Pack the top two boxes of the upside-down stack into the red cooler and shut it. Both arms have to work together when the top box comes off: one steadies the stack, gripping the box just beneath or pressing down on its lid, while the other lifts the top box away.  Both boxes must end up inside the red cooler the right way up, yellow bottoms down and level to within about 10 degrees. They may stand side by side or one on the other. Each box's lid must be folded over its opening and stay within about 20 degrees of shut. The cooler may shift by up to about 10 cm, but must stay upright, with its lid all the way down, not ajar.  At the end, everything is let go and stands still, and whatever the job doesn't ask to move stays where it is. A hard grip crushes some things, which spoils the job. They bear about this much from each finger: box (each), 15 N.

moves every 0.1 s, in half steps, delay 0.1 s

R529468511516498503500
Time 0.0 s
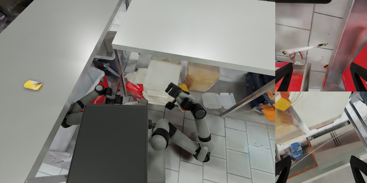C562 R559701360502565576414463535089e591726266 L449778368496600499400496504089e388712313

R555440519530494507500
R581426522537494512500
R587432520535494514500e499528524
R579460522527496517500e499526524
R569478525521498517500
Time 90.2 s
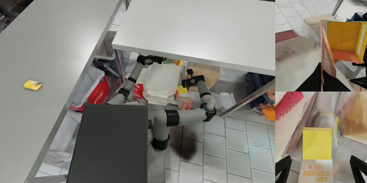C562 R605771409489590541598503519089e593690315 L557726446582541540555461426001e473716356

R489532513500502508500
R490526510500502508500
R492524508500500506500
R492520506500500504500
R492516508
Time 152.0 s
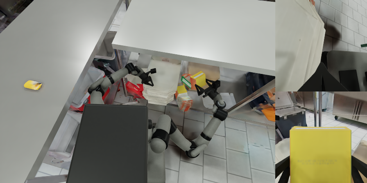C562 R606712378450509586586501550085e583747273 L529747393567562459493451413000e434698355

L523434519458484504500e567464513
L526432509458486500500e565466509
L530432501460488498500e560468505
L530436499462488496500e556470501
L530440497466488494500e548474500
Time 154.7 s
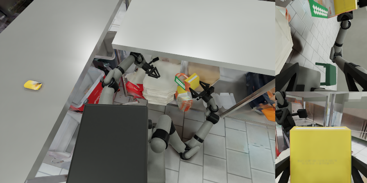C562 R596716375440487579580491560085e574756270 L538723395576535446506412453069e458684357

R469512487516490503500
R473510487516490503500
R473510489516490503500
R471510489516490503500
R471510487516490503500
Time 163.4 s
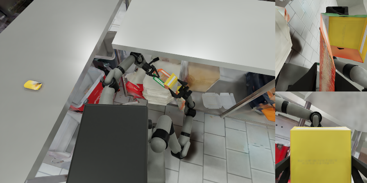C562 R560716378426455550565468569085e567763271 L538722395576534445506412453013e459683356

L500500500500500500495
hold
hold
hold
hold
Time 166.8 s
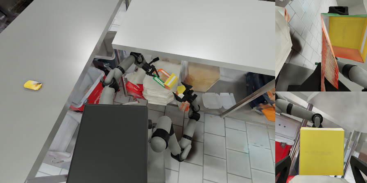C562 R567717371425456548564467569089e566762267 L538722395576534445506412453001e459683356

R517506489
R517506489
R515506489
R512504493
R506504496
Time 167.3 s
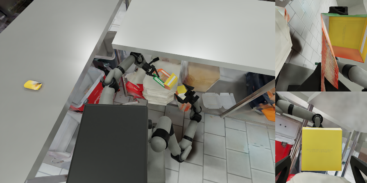C562 R570718368425456548564467569089e566762266 L538722395576534445506412453001e459683356

R506504498
R506504498
R506502498
R506502498
R506502498
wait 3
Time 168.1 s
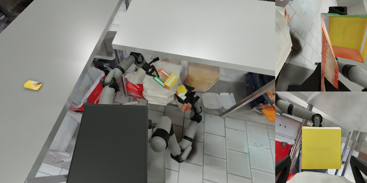C562 R571718368425456549564468569089e566762266 L538722395576534445506412453001e458683356

hold
L498500498e498502500
L492502496502502500500e490502500
L484506495504506502500e480504501
L472508493508508504500e468508504
L463508490510510504500e456510502
L453510486512510503500e446512501
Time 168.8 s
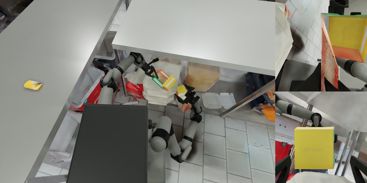C562 R571718368425456549564468569089e566762266 L535723393573538443504414449001e455683356

L445514485514512505500e438512499
L439516481516514507500e436514495
L437518475516514507500e431514491
L432516467518516507500e425514486
L428520463520516509500e423512482
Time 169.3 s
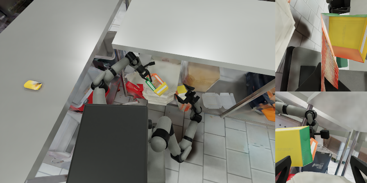C562 R571718368425455549564468569089e566762266 L522726387563549440501422438001e440686355

L426520460520518509500e423512476
L426520454520518509500e425510472
L425520450520518509500e424508468
L429520445518518509500e428506463
L431520443519518511500e434504461
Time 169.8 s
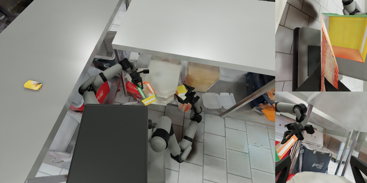C562 R571718368425455549564468569089e566762266 L505731374548565441496434425001e422688349

L437518439518518509500e438502459
L441516439518516509500e442500457
L445514443516514509500e448498458
L451514446516514509500e456498462
L460510450512514507500e464496464
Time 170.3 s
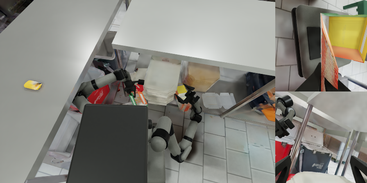C562 R571718368425455549564468569089e566762266 L492735359532577445488446417001e409688339

L466508454510512506500e470496469
L472506463508508506500e477496473
L481506473506506504500e483498481
L487504487e489498489
L494502494e496500494
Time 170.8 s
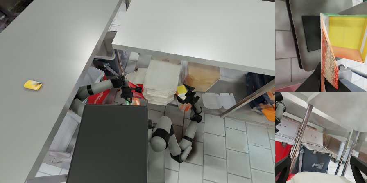C562 R571718368425455549564468569089e566762266 L485736349524582448483451414001e403687333

hold
hold
hold
hold
hold
hold
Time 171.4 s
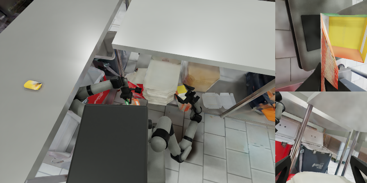C562 R571718368425455549564468569089e566762266 L485736349524582449483451414001e402687332

hold
L500500502e500500500
L498500508498500498500e498502498
L495502520496498492500e494504494
L491502530493494488500e490506490
L486502541489490485500e485508487
L482502547489490481500e485510485
L475502557489486477500e483512483
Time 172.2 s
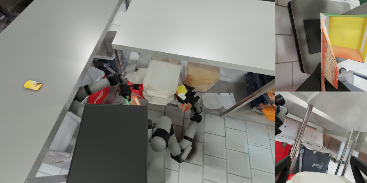C562 R571718368425456549564468569089e566762266 L483736355533578446480450416001e400688331

L467502566489484473500e481512479
L458500574492482468500e479512477
L446498579496480466500e479510475
L432496583500476464500e479510473
L418494588504474464500e481508473
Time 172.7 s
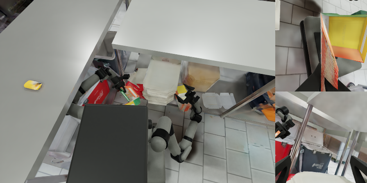C562 R571718368425455549564468569089e566762266 L474735373559563450478453415001e395690326

L402492591508470466500e481506473
L388486590514468465500e483504473
L372482586523468469500e483502473
L358478579527466473500e485500473
L347472568531464476500e485498473
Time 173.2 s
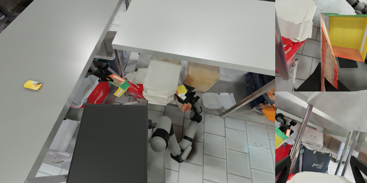C562 R571718368425455549564468569089e566762266 L448730396585546477489473404001e391692319

L337468558537464482500e487496475
L332464544540464490500e489494477
L333458532540466496500e491492478
L339450518542468502500e493492482
L346446508542468506500e493490484
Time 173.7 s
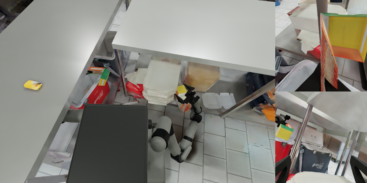C562 R571718368425455549564468569089e566762266 L408719409591537518516508402001e388690313

L358444497541470510500e495490486
L369446490539474514500e498492490
L385444486535476516500e498492492
L403446483531480515500e498492494
L421452480527484515500e500494496
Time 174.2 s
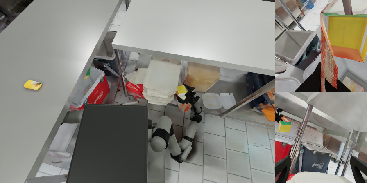C562 R571718368425455549564468569089e566762266 L376705408580534550534544417001e387688310

L435462481521486513500e500494496
L457470486514490509500e500494496
L472482491508494506500e500498498
L486494495e500500500
L494496498
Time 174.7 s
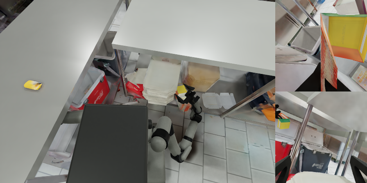C562 R571718368425455549564468569089e566762266 L365697405572533561536558427001e387687310

hold
hold
hold
hold
hold
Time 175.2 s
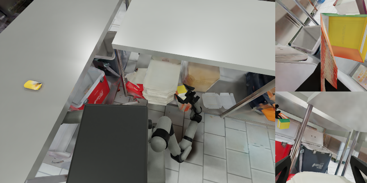C562 R571718368425455549564468569089e566762266 L365697405572533561536558427001e387687310

hold
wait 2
L502504500e500496498
L506512504498500504500e500496498
L510524510494500508500e500496498
L517536515491500512500e500496498
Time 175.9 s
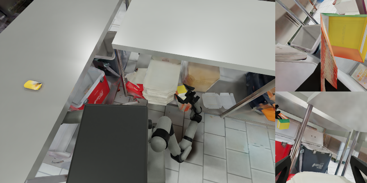C562 R571718368425455549564468569089e566762266 L365699405571535561535557426001e387687310

L525544519491500516500e500494498
L529556521489500521500e500492496
L529564517487502525500e502492496
L527570515487504529500e502494498
L529570515492504532500e502492498
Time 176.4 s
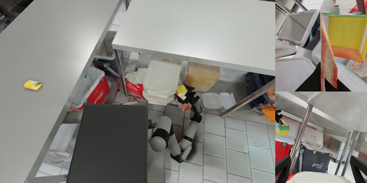C562 R571718368425455549564468569089e566762266 L370712409563554556524555420001e387686309

L531566513494506534500e502490496
L532566508496510534500e502492496
L522562505498512536500e502492498
L522564503500514536500e502494498
L524556501502516536500e502492498
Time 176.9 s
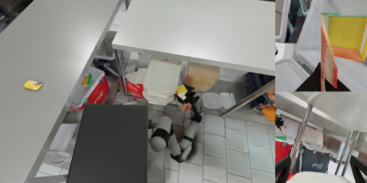C562 R571718368425455549564468569089e566762266 L376729411546574549500555417001e387684309

L524546499504518534500e502490496
L522540499506518532500e502492496
L522536499505520528500e502494498
L522528499507520524500e502496498
L520518501509518520500e502494498
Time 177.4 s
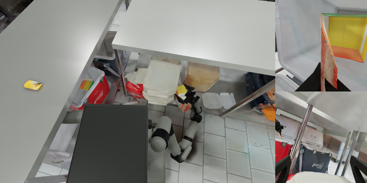C562 R571718368425455549564468569089e566762266 L380741410531584545472553420001e388683308

L516516499505514516500e502494498
L514512497503512512500e502496498
L510506500502508506500e502498498
L508498502e502498498
L506498502
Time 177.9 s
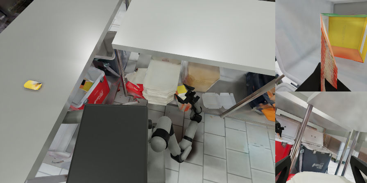C562 R571718368425455549564468569089e566762266 L382744410526585545459552425001e388682308

L506500500
L506502500
L506502502
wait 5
L494508492496498502500
L487516485490498504500
L483520481486498507500
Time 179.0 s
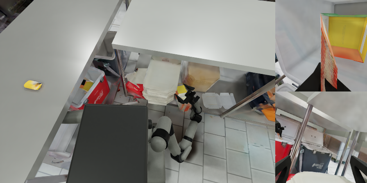C562 R571718368425455549564468569089e566762266 L383744410526586545458552426001e388682308

L479524479486498507500
L477524479486496507500
L477520483488496507500
L479518483488498505500
L477520483488498505500
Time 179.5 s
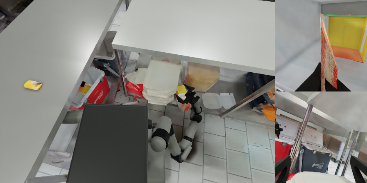C562 R571718368425455549564468569089e566762266 L380749406521591536456541420001e388682308

L477524483486496507500
L481524483486496507500
L481522483488498507500
L477520483488496507500
L481526485490496504500
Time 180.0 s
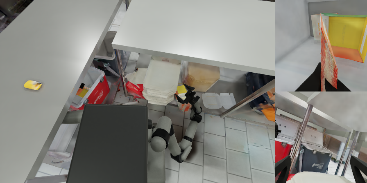C562 R571718368425455549564468569089e566762266 L376754402516595527455531416001e387684309

L485528487494498502500
L487530489494498502500
L487530489494498502500
L490530490494498502500
L487530489494498504500
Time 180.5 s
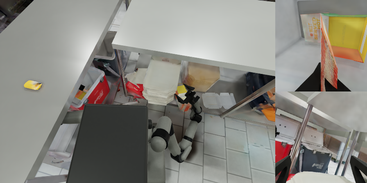C562 R571718368425455549564468569089e566762266 L374761399514597522455526414001e387687309

L487530489494496504500
L490522490
L494526492
L494530494496500500500
L496536492
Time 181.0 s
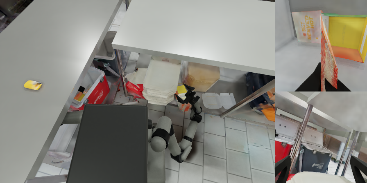C562 R571718368425455549564468569089e566762266 L372766397511598519455522413001e387689310

L494534492
L494526494
L494524496498498500500
L494520498
L494514498
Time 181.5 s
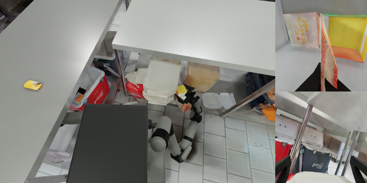C562 R571718368425455549564468569089e566762266 L372773396511598517455520413001e386694310

L494514498
L494514498
L494516498
L496516498
L494514500
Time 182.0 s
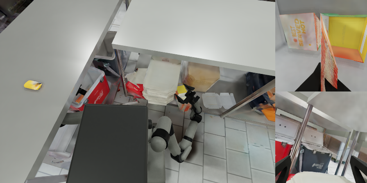C562 R571718368425455549564468569089e566762266 L372777395511598516455519413001e386697310

L496512500
L494510500
L496510500
L494508500
L494510500
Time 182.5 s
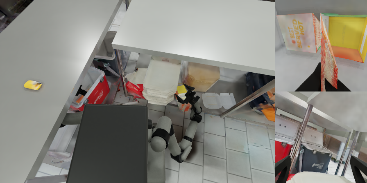C562 R571718368425455549564468569089e566762266 L372779395511598516455519413001e386699311

L494510500
L496510500
L496512500
L494510500
L494510500
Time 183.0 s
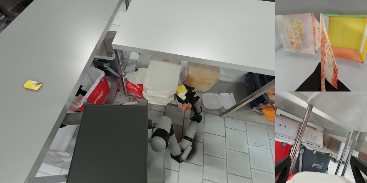C562 R571718368425455549564468569089e566762266 L372782396511598516455519413001e386701311

L496508500
L496504500
L496502500
L496502500
L496500500
L496500498
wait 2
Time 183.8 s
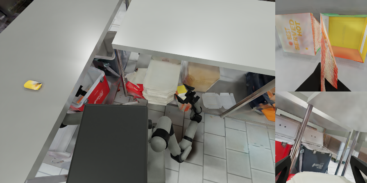C562 R571718368425455549564468569089e566762266 L372783396511598516455520413001e386701311

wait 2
Le509476516
Le522454533
L501486514e532448544
L507474528508502502500e540450550
L504470534510502504500e549452558
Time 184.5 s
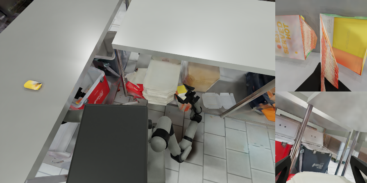C562 R571718368425456549564468569090e566762266 L371786392511598513458517411001e389696315

L497478524506502504500
L497476526506504506500
L497480520506506506500e521480525
L497488512504504504500e521482525
L495486512504504506500
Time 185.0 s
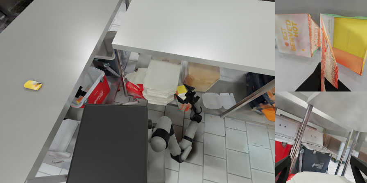C562 R571718368425456549564468569090e566762266 L371785393512598515459518411001e393692320

L497484516504504504500
L495484512504504506500
L494492506
L496496502
L498498504
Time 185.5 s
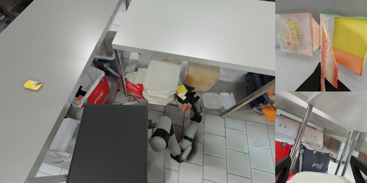C562 R571718368425456549564468569090e566762266 L371783395511598516457520412001e395691322

hold
L496500496
L498500498
hold
hold
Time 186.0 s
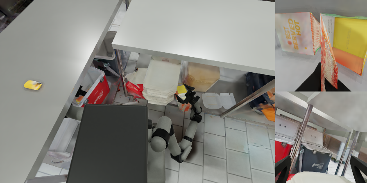C562 R571718368425455549564468569090e566762266 L371783395510598517456520412001e395691322

L502508508
L507516516
L513520519
L513512515500500498540
L504508504498500498540
L500502500498500500540
